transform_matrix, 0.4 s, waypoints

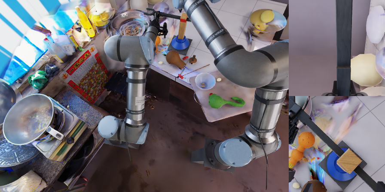R 752 0 364, 29 19 -94, 54 -84 0, 88. L 836 188 260, 100 -5 0, 0 -1 -100, 17. Camera -108 3 973, 38 19 -91, 21 -97 -11
right matrix: 0.786 0.544 0.292 0.752 0.511 -0.839 0.186 0.000 0.346 0.003 -0.938 0.364; gripper: 0.088
left matrix: -0.045 -0.003 0.999 0.836 -0.999 -0.015 -0.045 0.188 0.015 -1.000 -0.002 0.260; gripper: 0.017

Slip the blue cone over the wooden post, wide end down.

right matrix: 0.786 0.544 0.292 0.752 0.511 -0.839 0.187 0.000 0.347 0.002 -0.938 0.364
left matrix: -0.046 0.002 0.999 0.820 -0.999 -0.013 -0.046 0.122 0.013 -1.000 0.003 0.263; gripper: 0.000
